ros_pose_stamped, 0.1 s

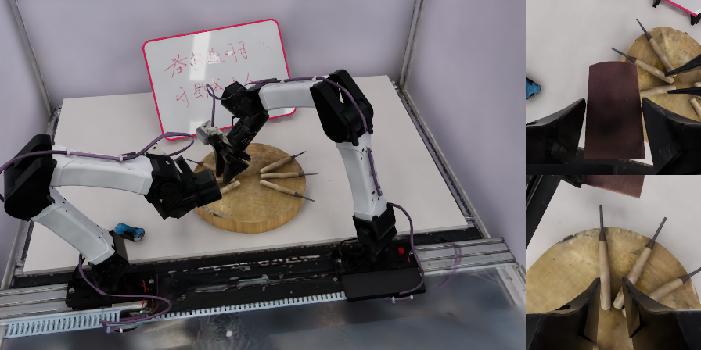R 250 35 97, -36 66 -66, 87 48 1, 28. L 170 141 131, 87 11 -49, 31 -88 37, 66. Camera -739 62 1041, 72 -10 -69, -13 -99 0
right_pose: {position: {x: 0.2505, y: 0.0346, z: 0.0969}, orientation: {x: -0.460, y: -0.787, z: -0.214, w: 0.352}}
right_gripper: {position: 0.0277}
left_pose: {position: {x: 0.1699, y: 0.1414, z: 0.1305}, orientation: {x: 0.829, y: 0.237, z: 0.501, w: 0.078}}
left_gripper: {position: 0.0663}

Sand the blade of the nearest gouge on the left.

right_pose: {position: {x: 0.2427, y: 0.0326, z: 0.0965}, orientation: {x: -0.459, y: -0.781, z: -0.206, w: 0.370}}
right_gripper: {position: 0.0280}
left_pose: {position: {x: 0.1631, y: 0.1446, z: 0.1378}, orientation: {x: 0.819, y: 0.228, z: 0.523, w: 0.061}}
left_gripper: {position: 0.0462}
